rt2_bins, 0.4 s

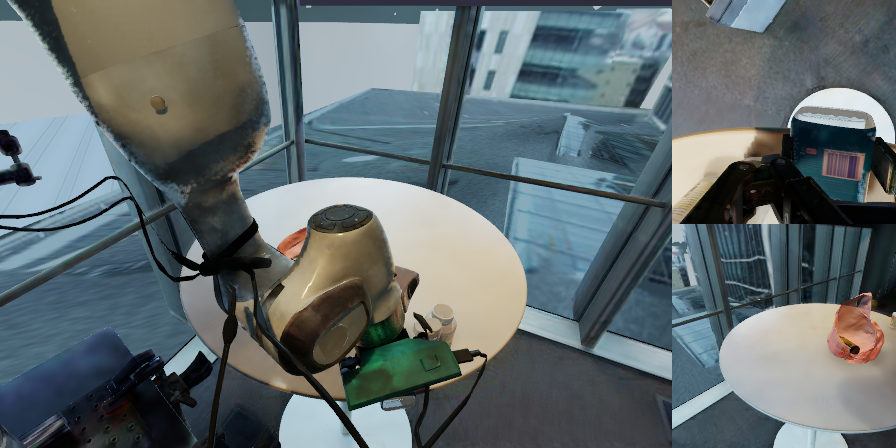R 455 -249 38, 19 -16 -97, -74 62 -25, 58. Camera 163 -391 548, 63 56 -53, 66 -75 -1

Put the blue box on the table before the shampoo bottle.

0 128 128 122 128 128 128 205
